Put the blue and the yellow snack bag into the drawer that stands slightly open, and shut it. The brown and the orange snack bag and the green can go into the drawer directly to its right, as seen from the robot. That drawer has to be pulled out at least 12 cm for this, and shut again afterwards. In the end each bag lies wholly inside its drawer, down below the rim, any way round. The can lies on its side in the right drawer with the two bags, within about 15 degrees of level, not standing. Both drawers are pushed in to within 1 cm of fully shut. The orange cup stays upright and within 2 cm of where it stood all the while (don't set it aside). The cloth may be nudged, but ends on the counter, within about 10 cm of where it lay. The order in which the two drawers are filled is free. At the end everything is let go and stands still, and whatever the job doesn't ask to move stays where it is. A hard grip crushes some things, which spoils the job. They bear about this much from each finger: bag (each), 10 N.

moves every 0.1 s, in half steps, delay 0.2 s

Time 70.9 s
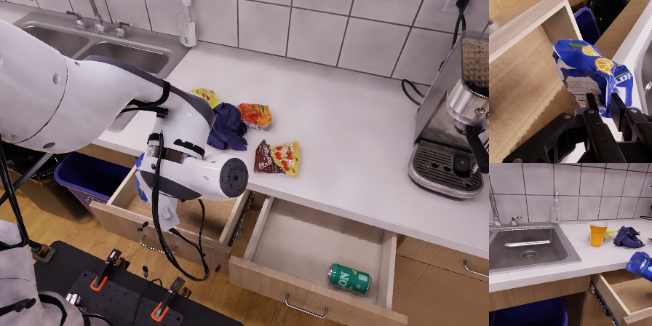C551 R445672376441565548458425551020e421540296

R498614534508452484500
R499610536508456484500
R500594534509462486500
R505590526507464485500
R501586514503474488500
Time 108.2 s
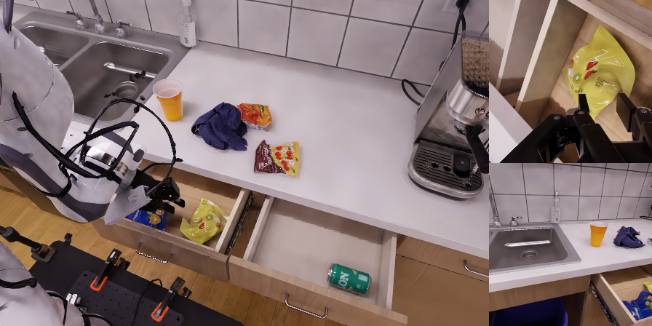C551 R456691366559580503420559487035e417541304

R504474492495498496500
R500486497495496496500
R499494498494496499500
R497496502494496499500
R498496504494498499500
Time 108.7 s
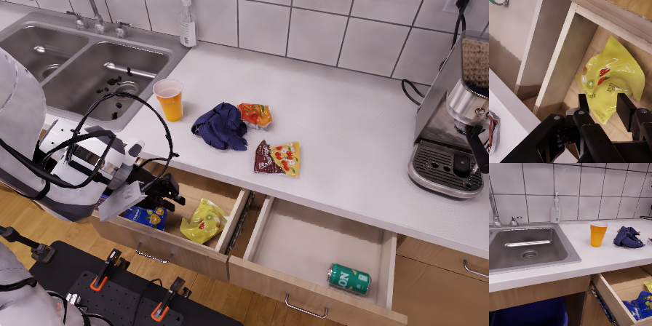C551 R457686364561579501422561489035e411540297

R498496504
R499496506
R502496506
R503498508
R504500505
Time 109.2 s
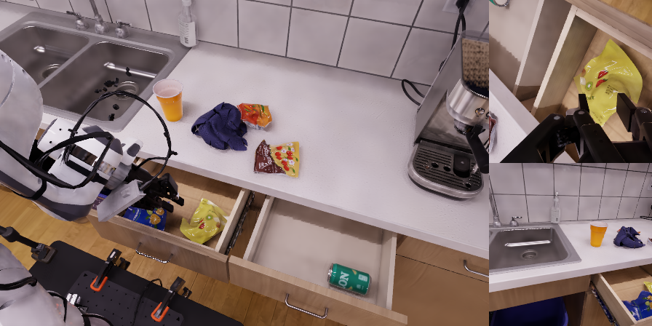C551 R456686364562579500422561486035e410539297

R504500505
R501502502
hold
hold
hold
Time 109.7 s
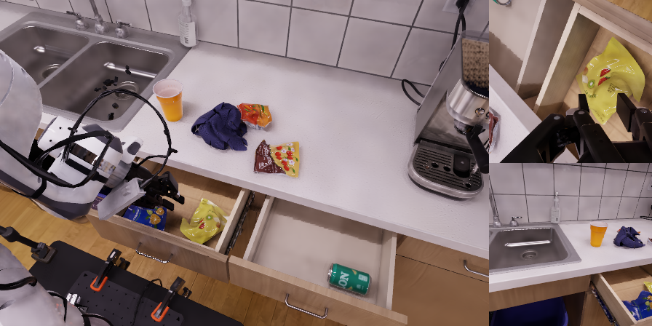C551 R456685365562578500422561486035e410539297

R502506489500504500465
R504508475500510497465
R505512456502518493469
R505516439506526491478
R504520418507534490487
R503522406509538486500
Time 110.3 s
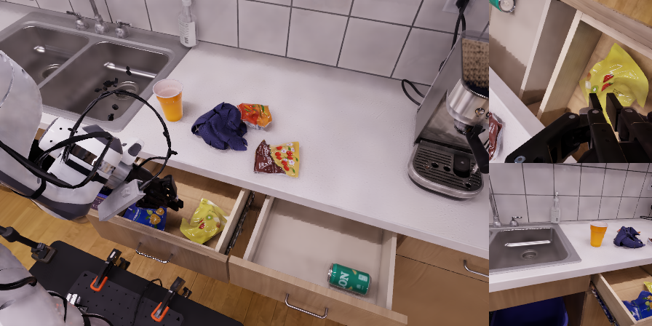C551 R458685361564577496423564491004e410539297

R504522398510542483500
R503520396510542483500
R500518416509534486500
R498520430509532486500
R498522437509534486500
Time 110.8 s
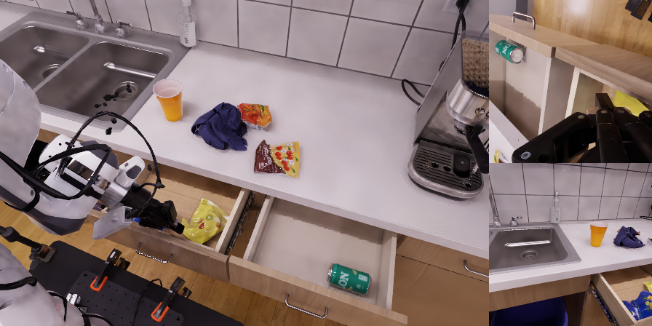C551 R461688345568571484429570509000e411540297

R497548448507526490500
R495570459505516494500
R495582476503508498500
R497586490
R502574506
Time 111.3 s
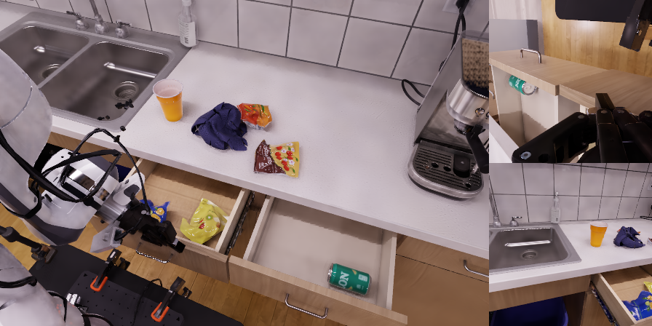C551 R461694334571566475437575521000e416541304

R506564515506502501500
R511550525507500500500
R511538529507500500500
R514530532510498500500
R513526535513494501500
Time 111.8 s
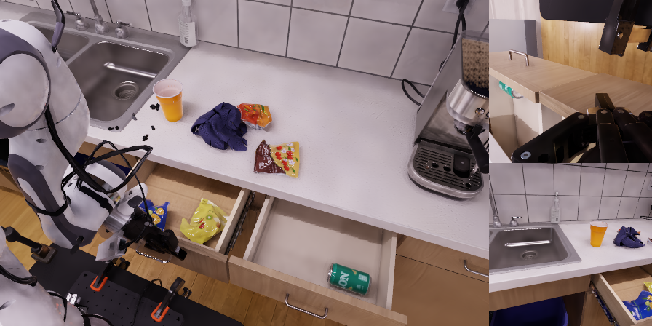C551 R462702336571566476437575521000e425546315

R521526552519488499500
R526526570523484498500
R532528591528480497500
R536530607530476498500
R531530596526480498500
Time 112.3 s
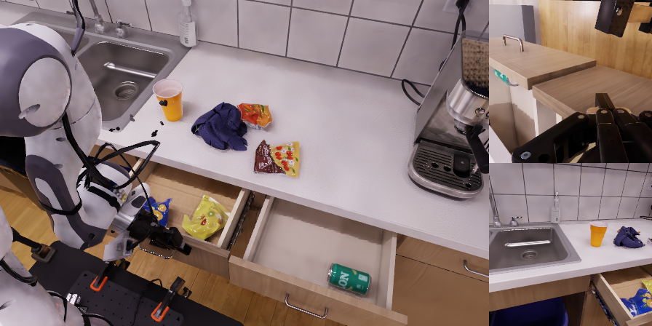C551 R465705342574566485437575521000e428549319

R531532599527480500500
R529534600529478499500
R527534594527478500500
R527536597527478500500
R529536600527476500500
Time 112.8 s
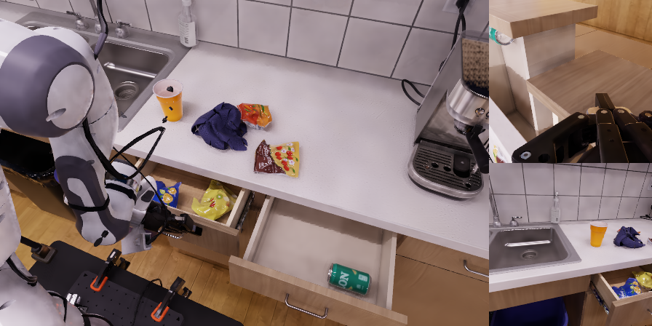C551 R470707357577564504437574522000e432552322

R527536594527478500500
R528536599528476502500
R526538600528476502500
R528538603528478502500
R529538608526480501500
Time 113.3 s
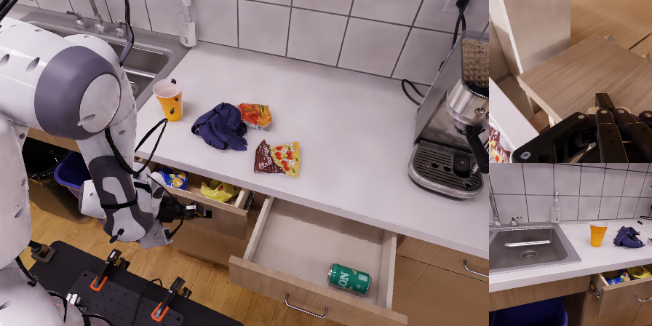C551 R477710374577559526436574522000e438557328

R519534583520486503500
R517532577516488505500
R515530571516488505500
R513528562515488504500
R511526556514490505500
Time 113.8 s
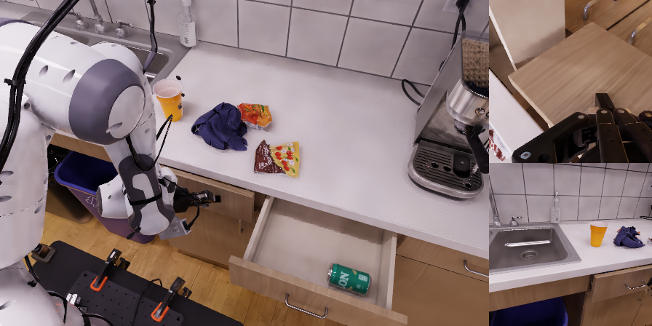C551 R481712387575554538436573523000e442563332

R509526550511492505500
R508524544509494506500
R506522542508494507500
R506520542508494507500
R504520532506494508500
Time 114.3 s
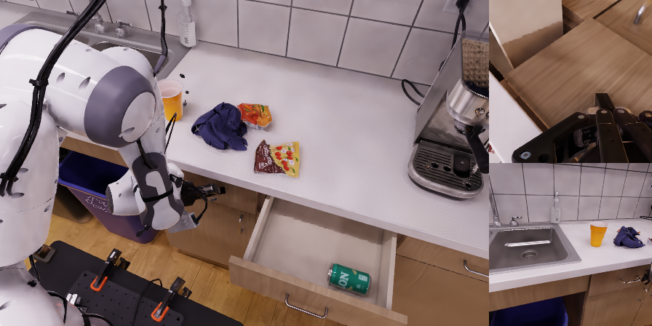C551 R485713396575551543436573524000e445566335

R501520524506494508500
R497518520505494506500
R497516520505496506500
R497516520505496506500
R497516520505496506500
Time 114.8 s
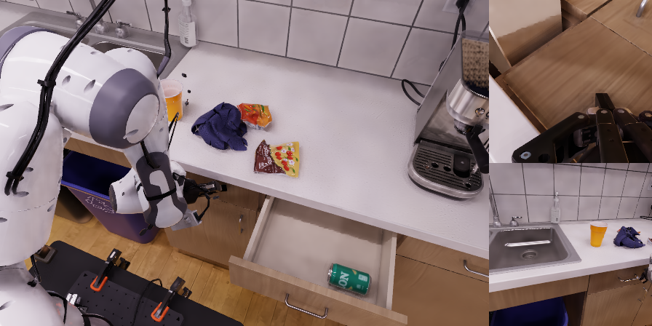C551 R485714398574550544436573524000e445567335

R492510503503498508500
R487500485500500507500
R479484461499502508500
R471472437496506508500
R474452425489514515500
R480432418481522521500
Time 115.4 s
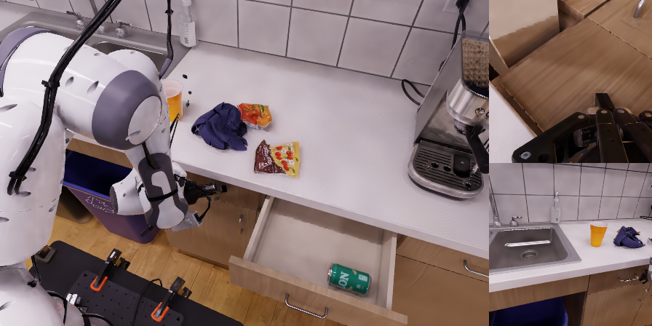C551 R485714397574551544435572524000e445566334

R490406418473528525500
R496386421468530528500
R498382422468530528500
R493386423470528527500
R489402424473524525500
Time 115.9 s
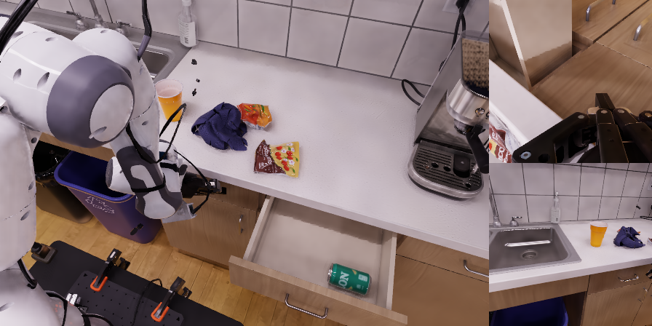C551 R486702388571566523430566526000e439556324

R486418426475522523500
R484436430480518520500
R483448436481516519500
R480468445487508512500
R477484455492504509500
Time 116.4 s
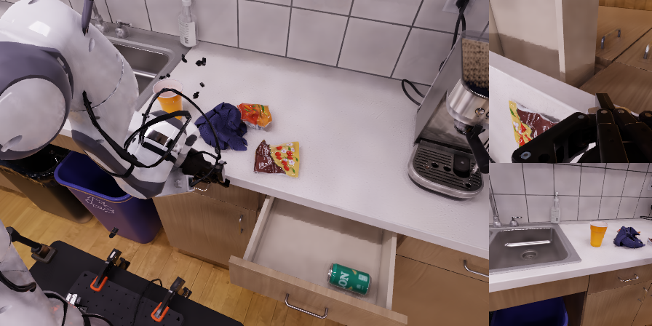C551 R489687382565576502427562528000e431546312

R476496461495502506500
R477504462496502508500
R477504465498502507500
R478502467498502507500
R482498471
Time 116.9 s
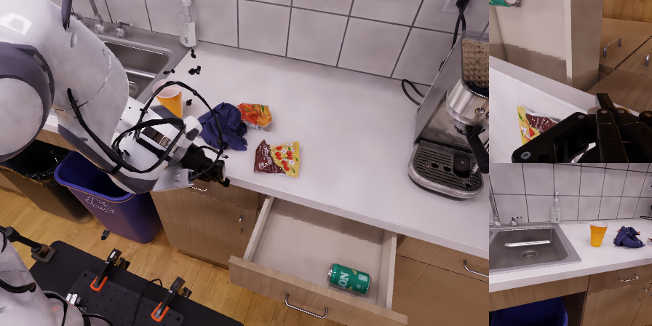C551 R488685380563577499426561528000e428544309

R489494481
R494494492
R496496498
hold
R501502504
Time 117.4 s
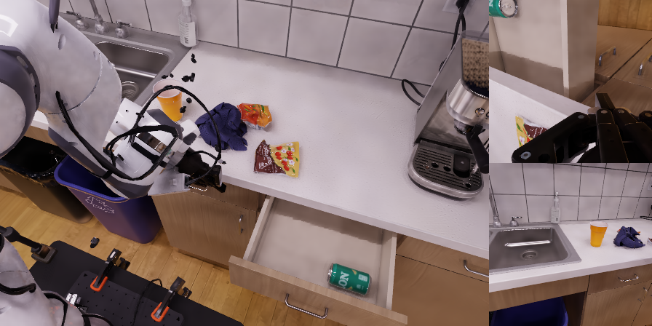C551 R486684376562579498425560528000e426543307

R502504503
R502504503
R502504503
R501504504
R501504504
R501504504
R501504504
R504504505e506502505
R506502505498500501500e506504505
R512500509497500502500e508504507
R518498511494502505500e512504509
R525496514493502508500e514506509
R532494514490504510500e518508511
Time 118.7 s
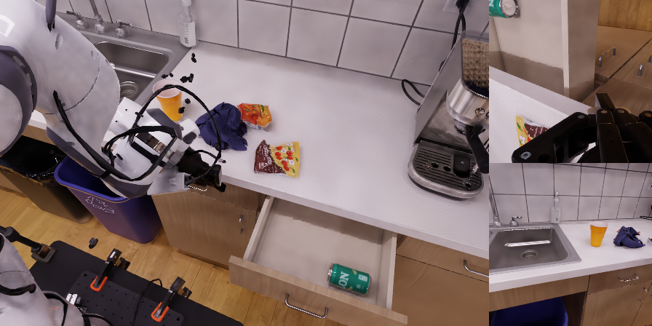C551 R486684376561579497424559527000e426543307

R538494514488504511500e519508513
R542492516488504514500e522510513
R545492517487504517500e525512517
R549492519487502519500e526512518
R551492519488502521500e527514520
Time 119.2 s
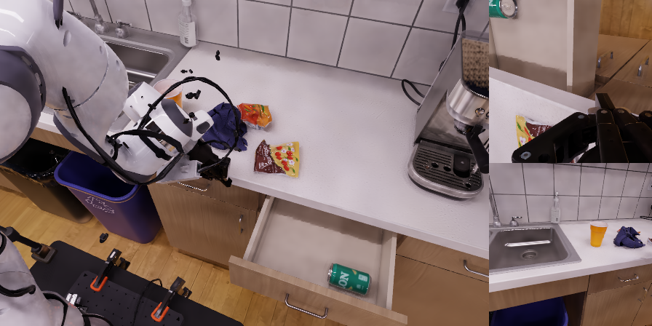C551 R491682379555583493420554526000e428544307

R551490522489500523500e529514519
R549490526491498524500e530516520
R547490527492496526500e530516520
R548488529493494528500e531518522
R548486532496492528500e531518522
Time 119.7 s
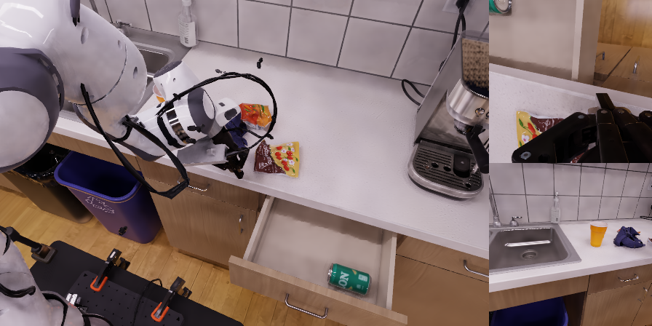C551 R500678384539591490412541523000e433546309

R548486535500492530500e530518520
R546484536504490529500e530518520
R546482539506488528500e530518520
R544480540509486526500e529518519
R541480542511484525500e527518520
